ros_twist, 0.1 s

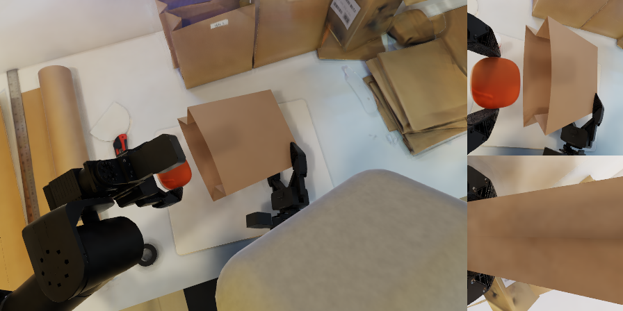R 356 -142 76, 97 -23 -8, -6 -55 83, 69. L 336 133 243, 18 -41 -89, -98 -12 -14, 70. Camera 155 58 909, 26 -8 -96, -30 -95 0

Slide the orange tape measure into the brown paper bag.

right_twist: {linear: {x: 0.000, y: 0.000, z: 0.000}, angular: {x: 0.00, y: 0.00, z: 0.00}}
right_gripper: {position: 0.027}
left_twist: {linear: {x: 0.009, y: -0.040, z: -0.023}, angular: {x: 0.00, y: 0.00, z: 0.00}}
left_gripper: {position: 0.029}
